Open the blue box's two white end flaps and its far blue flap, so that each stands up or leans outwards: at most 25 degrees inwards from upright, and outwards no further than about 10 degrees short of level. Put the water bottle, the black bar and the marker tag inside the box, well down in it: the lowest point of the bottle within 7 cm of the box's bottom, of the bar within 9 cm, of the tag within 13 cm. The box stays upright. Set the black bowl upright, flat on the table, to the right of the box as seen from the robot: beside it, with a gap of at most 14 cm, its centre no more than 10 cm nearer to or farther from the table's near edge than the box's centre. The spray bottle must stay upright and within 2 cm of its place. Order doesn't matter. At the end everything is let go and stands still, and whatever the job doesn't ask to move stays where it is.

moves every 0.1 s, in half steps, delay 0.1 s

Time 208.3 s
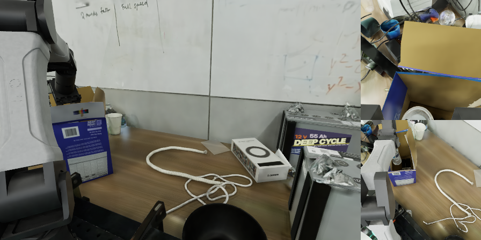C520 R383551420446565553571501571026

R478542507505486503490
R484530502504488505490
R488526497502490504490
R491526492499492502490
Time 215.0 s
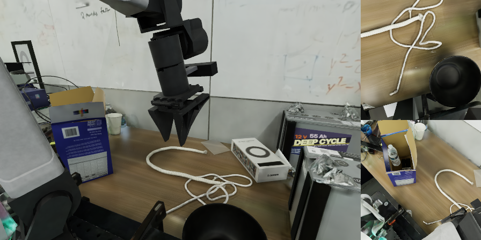C520 R495546337520598510574492433044

R550606439483542503500
R546598444484540502500
R535562465489528498500
R525532483496516495500
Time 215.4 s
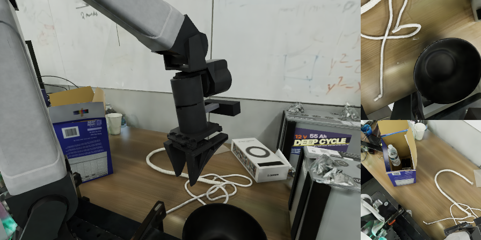C520 R500563326515599496559488420044

R516510494499510494500
R512506493498506496500
R507506490496506499500
R503506488496506499500
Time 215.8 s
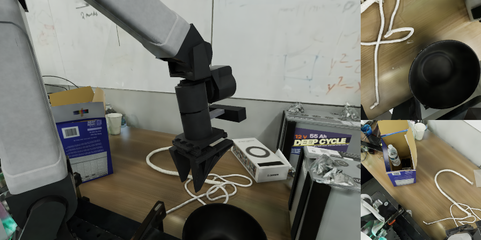C520 R502563327517598497558488419044

R503506488496506499500
R501506491
R499506494
R497506498
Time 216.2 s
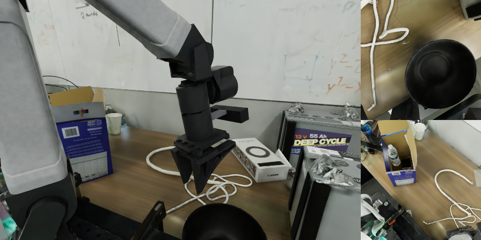C520 R503564326518598495556486418044

R497504498
hold
hold
hold
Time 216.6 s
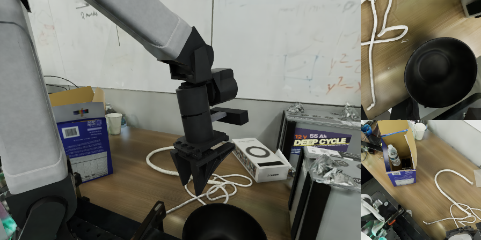C520 R502564326517598495555486418044

hold
R505520511498498499500
R508540520497498498500
R513568530493498496500
R518582541493498493500
R521582545496498492500
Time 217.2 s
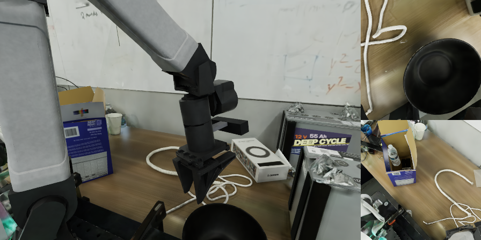C520 R503574327516598490555483419044

R526576541498500489500
R526564529501500488500
R522556522502498489500
R516550515504498491500
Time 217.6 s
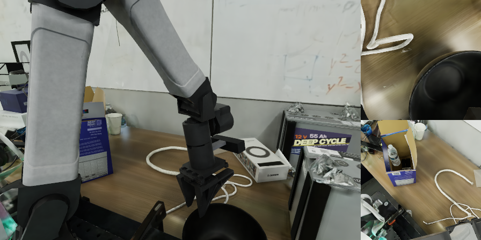C520 R505586330517598487555479419044

R516546513504498493500
R513530513504498493500
R511514512503498495500
R509502511503496495500
